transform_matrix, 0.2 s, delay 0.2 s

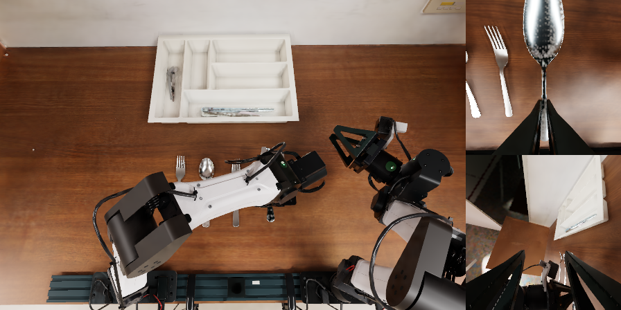R 313 -222 203, 65 76 -1, 18 -16 -97, 59. L 216 -79 65, 20 -2 -98, 2 -100 3, 9. Camera -5 10 813, 40 0 -91, 0 -100 0
right matrix: 0.737 0.176 0.653 0.313 -0.632 -0.162 0.758 -0.222 0.239 -0.971 -0.009 0.203; gripper: 0.059
left matrix: 0.979 0.022 0.203 0.216 0.026 -0.999 -0.021 -0.079 0.202 0.026 -0.979 0.065; gripper: 0.009

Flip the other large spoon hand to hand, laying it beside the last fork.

right matrix: 0.737 0.174 0.653 0.313 -0.633 -0.161 0.758 -0.222 0.237 -0.972 -0.009 0.203; gripper: 0.060
left matrix: 0.983 0.022 0.181 0.212 0.020 -1.000 0.014 -0.067 0.181 -0.010 -0.983 0.011; gripper: 0.000
